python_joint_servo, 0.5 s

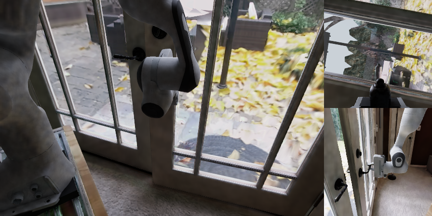R joints -13 25 14 -143 136 102 -51, 527 153 181, 73 69 2, 14 -12 -98, 19. Camera 81 -498 560, 42 69 -59, 85 -52 -1
arm.servo_j([-0.221, 0.445, 0.250, -2.492, 2.370, 1.775, -0.892])
arm.gripper.move(0.019)

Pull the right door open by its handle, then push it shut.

arm.servo_j([-0.162, 0.481, 0.300, -2.395, 2.536, 1.887, -0.905])
arm.gripper.move(0.006)
